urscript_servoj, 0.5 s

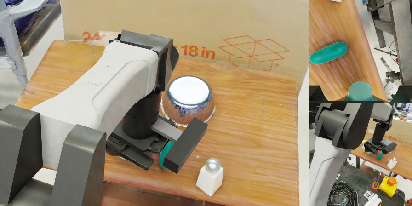R joints -4 129 110 -71 -5 103, 450 28 49, 0 9 -100, -96 29 3, 41. Camera 80 -147 639, 62 17 -77, 27 -96 0
servoj([-0.0653, 2.2598, 1.9211, -1.2401, -0.0855, 1.8040])
rq_move(115)

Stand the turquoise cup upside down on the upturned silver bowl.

servoj([-0.0656, 2.2431, 1.9512, -1.2621, -0.0817, 1.8036])
rq_move(135)
